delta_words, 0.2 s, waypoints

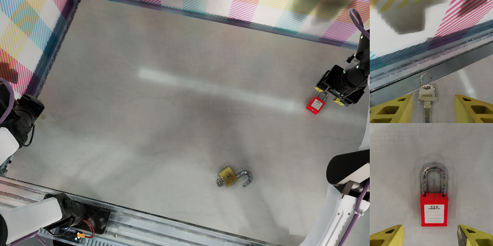R 443 670 280, 8 99 9, 78 0 -62, 46. L -483 695 238, -42 76 50, 60 -18 78, 35. Camera 748, 1 96 27, 100 -1 0

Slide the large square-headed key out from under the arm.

R right 0 tipaway 0 close 1 L left 3 down 21 near 1 tipnear 1 ccw 2 close 1
